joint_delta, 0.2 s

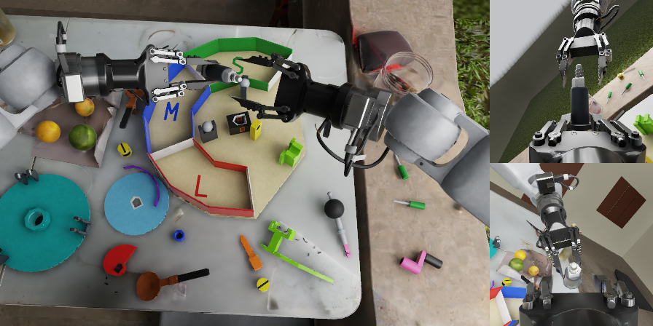R joints -141 -24 111 113 54 2 -22, 501 0 314, 39 89 -25, 80 -19 57, 58. L joints 149 28 -115 -96 -48 -25 37, 529 43 287, 22 -95 -23, -73 -1 -68, 28. Camera 122 -27 896, 37 1 -93, 4 -100 0

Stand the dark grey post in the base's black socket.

R497491499494498501505483 L500500500500500500500472
